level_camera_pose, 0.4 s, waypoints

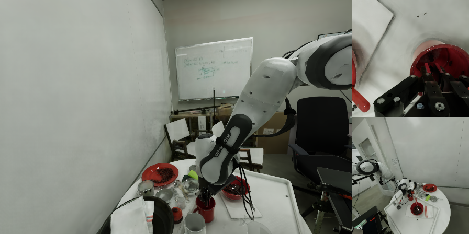R 103 562 548, -1 100 0, -82 0 -57, 7. Camera 632, -2 24 97, 100 8 0
R526641387499600500418500443007

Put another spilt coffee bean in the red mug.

R524643385500600500417500445000
